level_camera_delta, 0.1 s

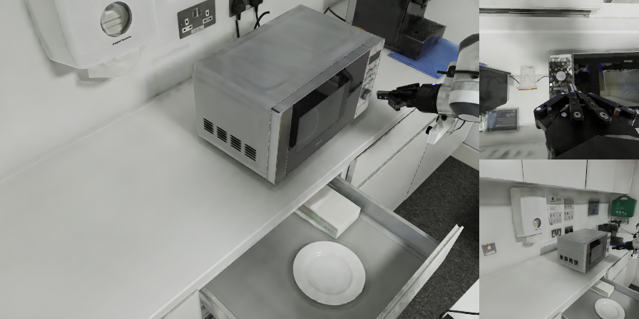R 388 724 969, -68 39 62, -69 -3 -73, 0. Camera 848, 0 71 70, 100 0 0

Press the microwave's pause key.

R506504506503501498501
